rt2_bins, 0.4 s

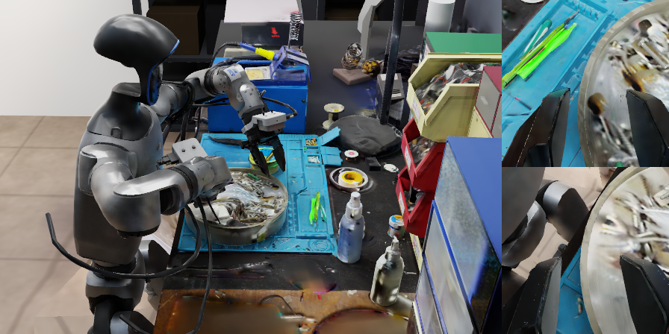R 113 -34 87, -36 60 -72, 84 54 2, 33. L 276 77 86, 39 -63 -67, -84 -54 1, 34. Camera 269 -923 729, -4 84 -54, 100 4 0

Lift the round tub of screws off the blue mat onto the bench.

0 123 136 112 131 129 105 153 133 120 113 128 128 106 152
